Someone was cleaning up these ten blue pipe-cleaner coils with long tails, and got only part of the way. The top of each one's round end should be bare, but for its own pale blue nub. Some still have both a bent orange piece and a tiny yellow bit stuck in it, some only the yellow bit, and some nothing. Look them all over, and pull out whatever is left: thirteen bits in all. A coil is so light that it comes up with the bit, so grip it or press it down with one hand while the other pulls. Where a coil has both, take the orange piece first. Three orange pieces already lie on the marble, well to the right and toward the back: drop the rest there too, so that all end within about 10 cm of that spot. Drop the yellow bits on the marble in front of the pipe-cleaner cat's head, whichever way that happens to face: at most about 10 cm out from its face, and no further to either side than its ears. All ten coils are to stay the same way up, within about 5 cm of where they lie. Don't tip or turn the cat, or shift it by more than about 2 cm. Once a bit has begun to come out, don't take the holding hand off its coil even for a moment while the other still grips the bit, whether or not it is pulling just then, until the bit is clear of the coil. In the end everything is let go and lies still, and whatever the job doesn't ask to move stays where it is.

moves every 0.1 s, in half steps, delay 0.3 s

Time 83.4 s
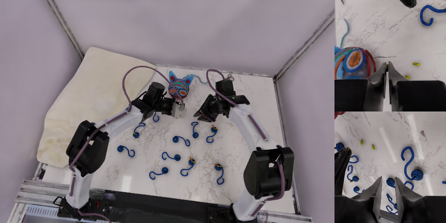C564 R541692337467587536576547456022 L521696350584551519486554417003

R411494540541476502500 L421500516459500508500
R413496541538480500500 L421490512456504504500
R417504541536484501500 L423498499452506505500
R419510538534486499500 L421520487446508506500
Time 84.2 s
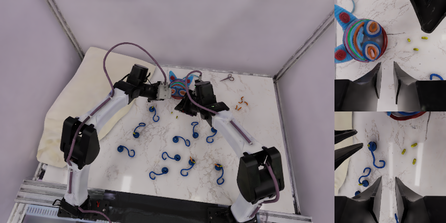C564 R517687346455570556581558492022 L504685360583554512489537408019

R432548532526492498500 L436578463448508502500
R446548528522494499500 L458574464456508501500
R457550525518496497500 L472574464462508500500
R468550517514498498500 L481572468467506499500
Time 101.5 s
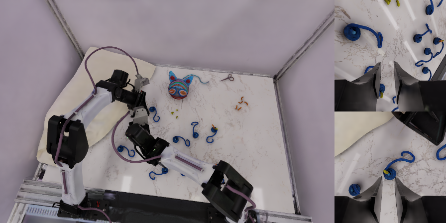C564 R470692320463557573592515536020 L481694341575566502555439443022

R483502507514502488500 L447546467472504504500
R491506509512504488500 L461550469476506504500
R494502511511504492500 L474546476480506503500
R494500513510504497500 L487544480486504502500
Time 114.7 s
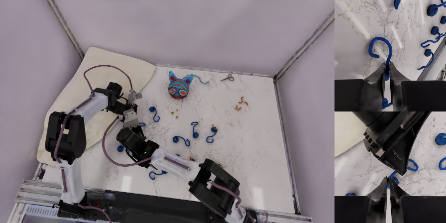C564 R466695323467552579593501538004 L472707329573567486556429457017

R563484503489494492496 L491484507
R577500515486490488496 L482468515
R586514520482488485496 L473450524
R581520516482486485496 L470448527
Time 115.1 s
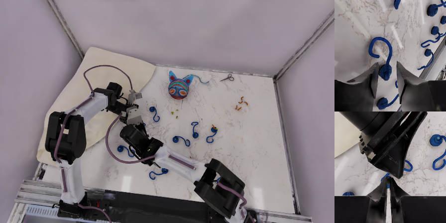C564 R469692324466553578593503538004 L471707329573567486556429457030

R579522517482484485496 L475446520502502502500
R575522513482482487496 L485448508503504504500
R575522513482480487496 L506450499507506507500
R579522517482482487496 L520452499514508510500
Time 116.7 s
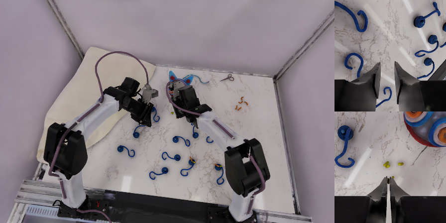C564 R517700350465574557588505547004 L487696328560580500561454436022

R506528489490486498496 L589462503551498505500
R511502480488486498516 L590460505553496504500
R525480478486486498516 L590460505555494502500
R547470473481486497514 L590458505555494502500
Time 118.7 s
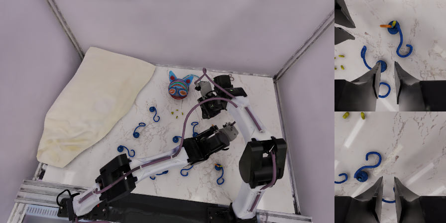C564 R551696340468591526581512557018 L554695313546562564556535425022

R527498462487490494500 L526502512527492506500
R527504462485490494500 L533504517529492502500
R523504466485492494500 L534504511524494498500
R520512469487492496500 L521504507518496497500
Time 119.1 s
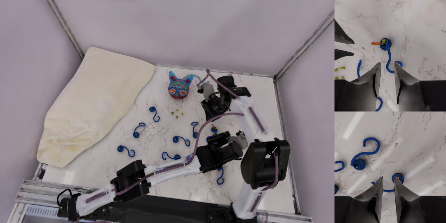C564 R555696336470593521580513559018 L564697312544554571554548430022

R512518472489492496500 L513494508515496494500
R510522474490494498500 L510482515513496490500
R510528474490494498500 L506488515511496492500
R510534474488494500500 L502494514509496495500
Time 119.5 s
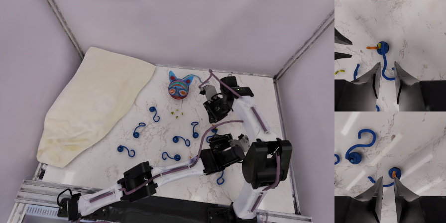C564 R558696334471594518579512560018 L566702313541551575552554434022

R510536474488494500500 L500494516509496493500
R509536476490494499500 L499494518509496493500
R504534473488494500500 L500488516509496493500
R502530473488494500500 L506472513509496491500
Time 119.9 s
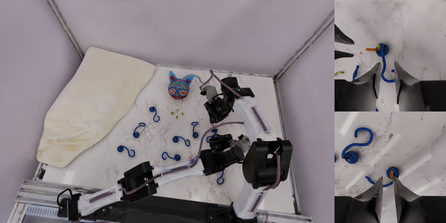C564 R559697334472594519579512560018 L566703314542550576552555435022

R500524474488494500500 L508464515508496489500
R500524474488494500500 L506466513509496491500
R500524472486496500500 L506466513509496491500
R500524472486496500500 L506466513509496491500
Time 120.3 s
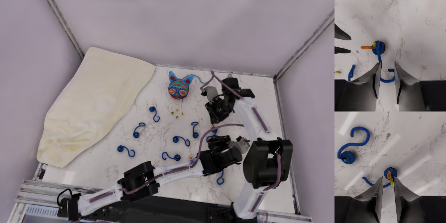C564 R560699334472594519579511560018 L566706314542550576551556435022

R500522474486496500500 L504470512507496491500
R501518478488496500500 L501474510505496493500
R499512482490498499500 L501480508503496495500
R500506488 L499482506
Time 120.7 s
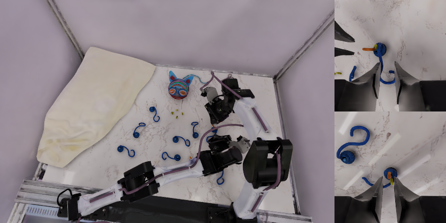C564 R560700334472594518578512561018 L566705314542548577553556436022

R499500494 L501484504
L501486504
L502486502
L502486502
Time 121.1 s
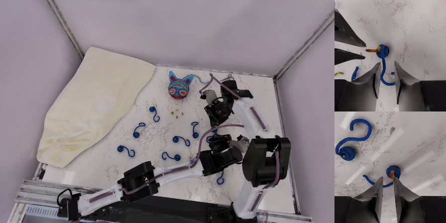C564 R560702331472595513578514561018 L566704315542546578554556438022

L504486499
L502490500
L500494498
hold
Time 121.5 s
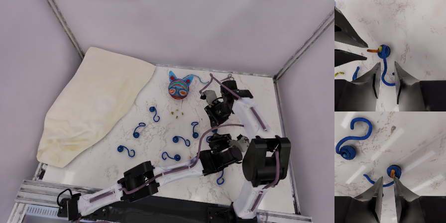C564 R560702331472595513578515561018 L566704315542546578555556438022

hold
R501508504 L494506503
R503514506 L493512507
R503518508 L491518509
R503522508 L489528510
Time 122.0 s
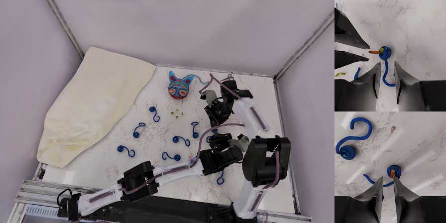C564 R560702331472595513578515561018 L567702316542545579555556438022

R503522508 L491532509
R503522508 L495530507
R503518510 L501522504
R503516510 L502518502
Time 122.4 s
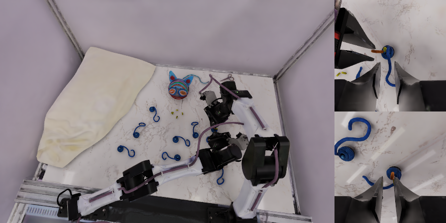C564 R560704331472595511578515561018 L565703317541546579556556439022

R503514510 L504518501
R503510510 L502518500
R503506510 L504516499
R503504510 L504514497
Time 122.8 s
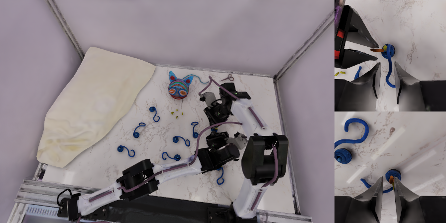C564 R560706331472595511578515561018 L564705318540546579556556439022

R503502508 L504514497
R503502508 L504514497
R503502508 L504514497
R503502504 L504512497
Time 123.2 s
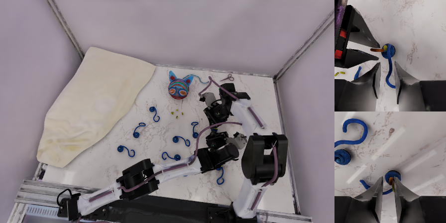C564 R560707331472595511578515561018 L564705318540545579556556439022

L504506497
L504504499
hold
hold
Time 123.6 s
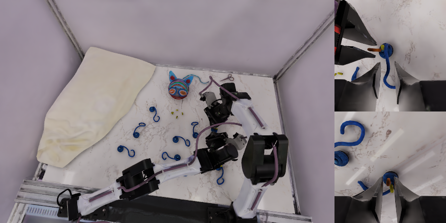C564 R561707332472595513578514561018 L564707318542546579555556438022

hold
hold
L500502500500500500478
R500502500 L500502500500500500478
R500500500500500500481 L500502500500500500487
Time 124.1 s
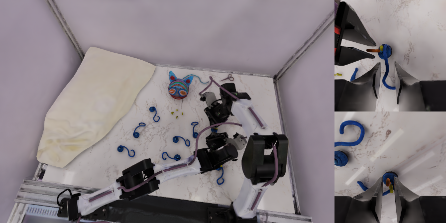C564 R561707332472595513578514561018 L565707318542546578555555438022

R500500500500500500481
R498500500500500500489
hold
hold
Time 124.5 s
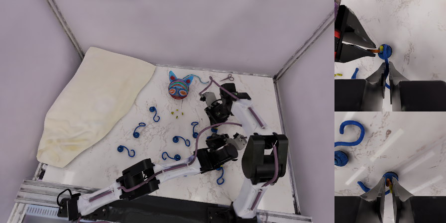C564 R561707332472595513578514561007 L565707318542546578555556438005

hold
R500492500 L498508500
R500484500 L498512500
R500474500 L498512500
R500466500 L498512500
R500460500 L498512500
R500456498 L498510498
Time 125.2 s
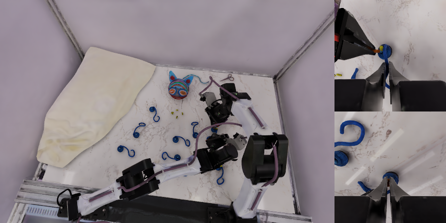C564 R561707332472595513578515561004 L565707318543545578555555438005

R498456498 L498508498
R498456498 L498504498
R498452502 L498502498
R499452504
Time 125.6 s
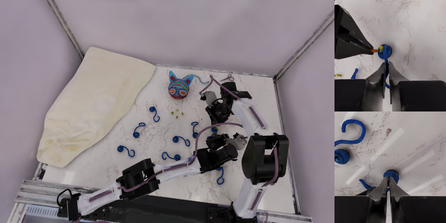C564 R561706332472595512578515561004 L565707318543545578556555438005

R497456505
R499462504
R499466504506500501497
R497466507506500501497
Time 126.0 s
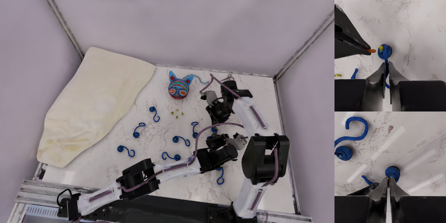C564 R561703331472595511578516561004 L565707318543545578556555438005

R497466507508500501497
R497466507506500501497
R497468507506500501497
R497470507506500501497
R498478502
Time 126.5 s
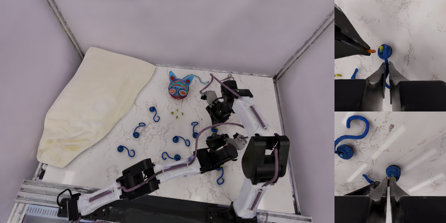C564 R561703331472596510578516561004 L565707318543545578556555438005

R498488500
hold
R498506500
R498506500
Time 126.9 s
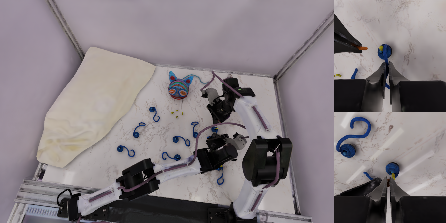C564 R561699332472595513578514561004 L565707318543545578556555438005

R500506500
R500506500
R500506500
R500506500
R500506500
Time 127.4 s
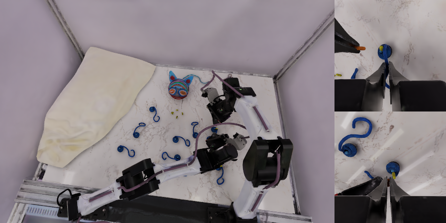C564 R561698332472595513578514562004 L565707318543545578555555438005

R500506500
R500506500
R513490518506502501497
R528476538512506500497
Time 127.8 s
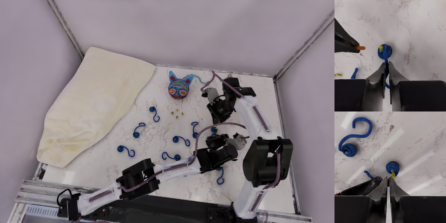C564 R561698332472595513578514562004 L564707318542546578555556438005

R547476560518508501497
R563488571518510499497
R569508569514508500497
R567524569514506498497
R565526571518504499497
R563520573520504499497
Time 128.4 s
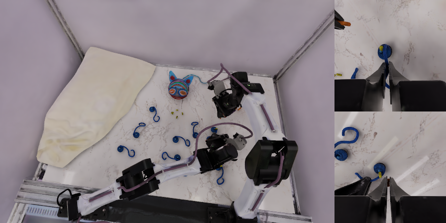C564 R567693340472593524581509558004 L564707318542546578555556438005

R566522579522504499497
R569524583524504498497
R566530577522504499497
R566538575522502499497
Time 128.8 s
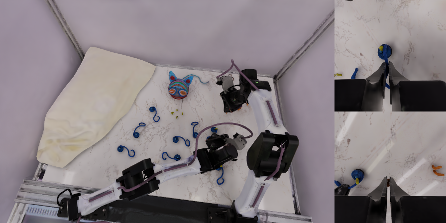C564 R577696349473592530583506555004 L564707318542546578555556438005

R566542575522502497497
R564544575522502497497
R557542568520502497497
R552538561520502497497
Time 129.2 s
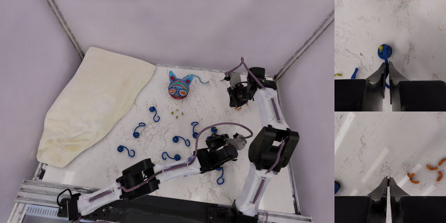C564 R587700358475589539585502552004 L564707318542546578555556438005

R535526543516500498497
R521516531514498498497
R501488508506498499516
R484468486500498500516
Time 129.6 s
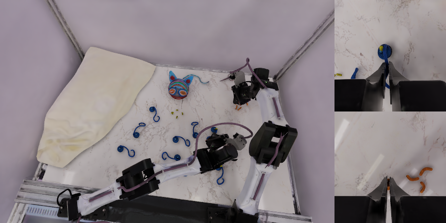C564 R594707366476586545587498550004 L564707318542546578555556438005

R470458462494498499514
R459446443488498500500
R449440427486498500500
R442440422484498500500
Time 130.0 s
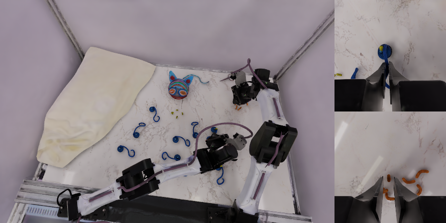C564 R595708366476586545587498550018 L564707318542546578555556438005

R447456419482500499500
R451468416480500499500
R453476412478502499500
R455480412477502497500
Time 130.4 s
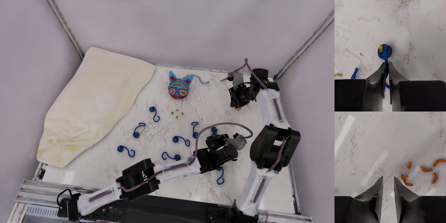C564 R588701358473588539585503552018 L564707318542546578555556438005

R451478412477502497500
R449476413479502497500
R453480412479502497500
R456490420480502499500
